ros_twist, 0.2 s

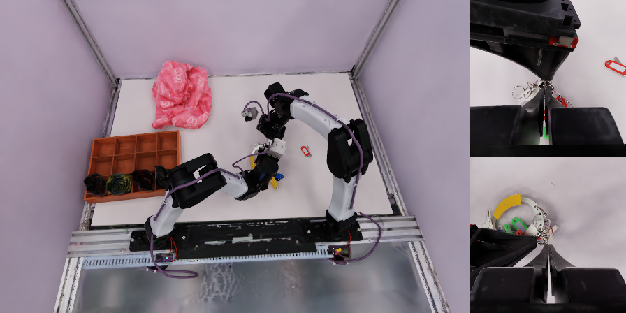R 340 -113 78, 3 35 -93, 94 -33 -10, 3. L 311 -104 71, 93 -33 -16, -35 -92 -15, 2. Camera -177 47 947, 47 -2 -89, -5 -100 0

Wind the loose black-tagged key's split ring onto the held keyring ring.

right_twist: {linear: {x: 0.020, y: 0.000, z: -0.025}, angular: {x: 0.00, y: 0.01, z: 0.03}}
right_gripper: {position: 0.000}
left_twist: {linear: {x: 0.022, y: -0.001, z: -0.025}, angular: {x: 0.00, y: 0.00, z: 0.00}}
left_gripper: {position: 0.000}
